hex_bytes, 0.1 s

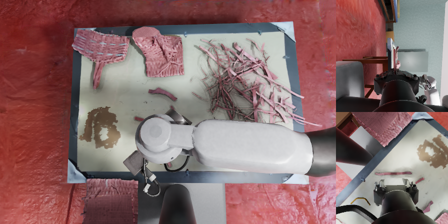R -62 658 -38, -9 99 -10, -70 0 72, 68. L -243 661 -335, 0 13 99, 1 -99 13, 4. Camera 698, -5 99 12, 100 5 0

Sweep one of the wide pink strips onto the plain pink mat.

8008008008008008003AC7787687B985C7FB802FFF
